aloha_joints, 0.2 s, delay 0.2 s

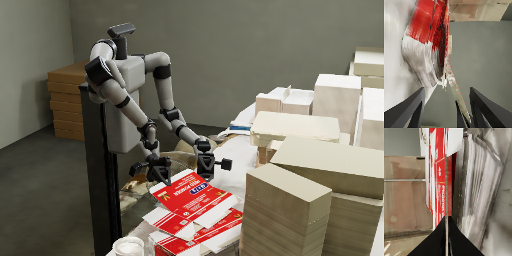R joints -81 59 -118 -111 -114 -46 -72, 362 -376 125, 71 -60 -36, -37 11 -92, 2. L joints -3 7 -38 -87 96 29 -5, 448 -189 91, 41 -91 -3, 5 -1 100, 49. Camera 926 -1647 841, -33 88 -34, 94 35 0
[-0.052, 0.118, -0.660, -1.520, 1.670, 0.498, -0.079, 0.55, -1.408, 1.034, -2.061, -1.941, -1.986, -0.807, -1.252, 0.02]

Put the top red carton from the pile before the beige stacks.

[-0.052, 0.118, -0.660, -1.520, 1.671, 0.498, -0.079, 0.55, -1.388, 1.069, -2.056, -2.006, -2.049, -0.827, -1.282, 0.00]
